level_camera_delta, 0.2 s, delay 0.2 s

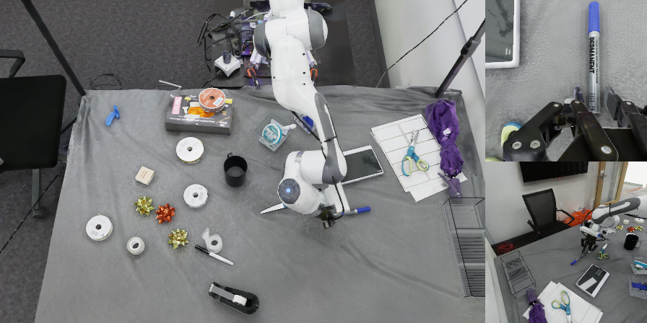R 321 1354 479, 53 84 12, 19 2 -98, 34. Camera 1381, 1 90 45, 100 -1 0

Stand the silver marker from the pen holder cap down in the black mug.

R506514495499500500501
